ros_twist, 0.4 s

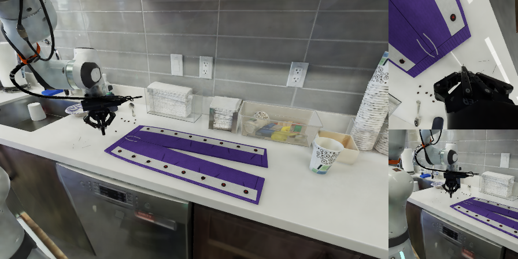R 449 282 40, -2 0 -100, -90 43 2, 1. Camera 28 -467 481, 74 47 -49, 55 -84 1

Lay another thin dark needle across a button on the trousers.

twist: {linear: {x: 0.106, y: -0.062, z: 0.014}, angular: {x: 0.01, y: -0.01, z: -0.43}}
gripper: {position: 0.000}
